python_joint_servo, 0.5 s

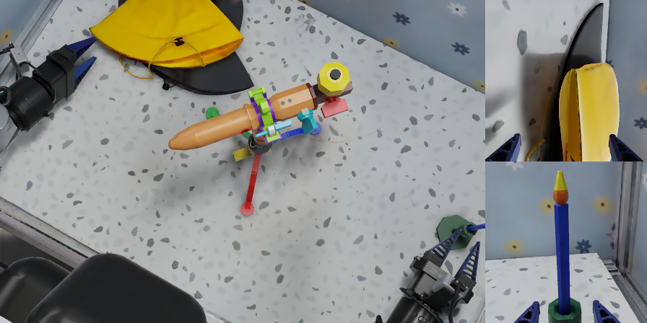R joints 2 -27 -2 -74 -17 -24 -77, 462 -441 117, 99 -10 1, -10 -99 0, 39. L joints 0 24 18 -73 100 30 84, 454 412 50, 92 -9 -39, 39 -3 92, 63. Camera 191 -101 1317, 16 9 -98, 48 -87 0
right.servo_j([0.038, -0.478, -0.028, -1.284, -0.289, -0.418, -1.343])
right.gripper.move(0.039)
left.servo_j([-0.008, 0.417, 0.318, -1.268, 1.749, 0.525, 1.459])
left.gripper.move(0.063)

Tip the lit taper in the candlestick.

right.servo_j([-0.027, -0.484, -0.019, -1.224, -0.289, -0.416, -1.337])
left.gripper.move(0.062)
